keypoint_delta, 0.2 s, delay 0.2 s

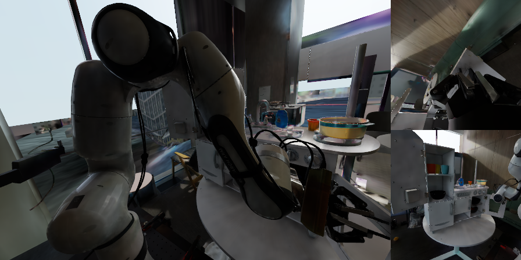R 402 348 246, 88 25 -40, -43 80 -43, 28. Camera 681, -3 24 97, 99 11 0

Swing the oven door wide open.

R497518549512494548517487519
